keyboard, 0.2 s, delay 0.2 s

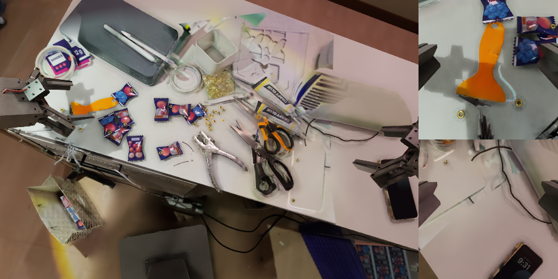R 423 472 126, -7 95 32, 65 -20 73, 83. L -202 585 236, 53 76 37, 57 1 -82, 82. Camera 640, 15 95 26, 99 -16 0

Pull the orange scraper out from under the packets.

L> f3 w2 x48
